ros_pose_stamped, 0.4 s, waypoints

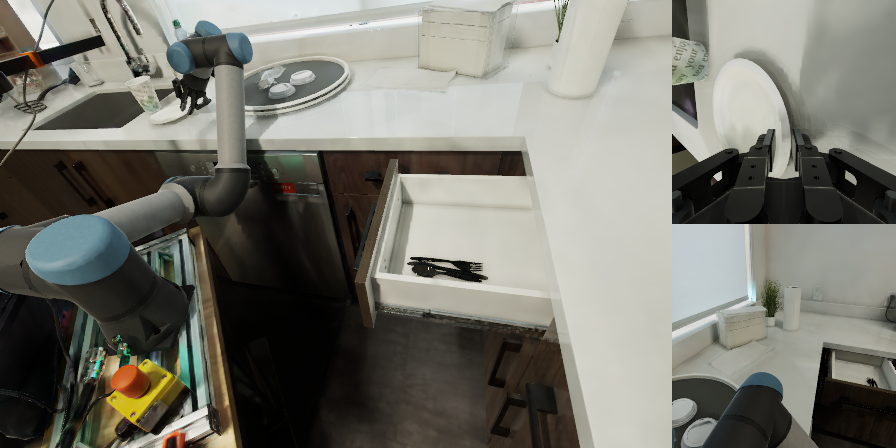R 772 131 27, 13 66 -74, -15 -73 -67, 17. Camera -351 -446 420, 73 10 -67, -1 -99 -16
pose: {position: {x: 0.7721, y: 0.1307, z: 0.0273}, orientation: {x: -0.929, y: 0.092, z: -0.033, w: 0.357}}
gripper: {position: 0.0165}

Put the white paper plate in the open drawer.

pose: {position: {x: 0.7722, y: 0.1318, z: 0.0230}, orientation: {x: -0.929, y: 0.091, z: -0.033, w: 0.358}}
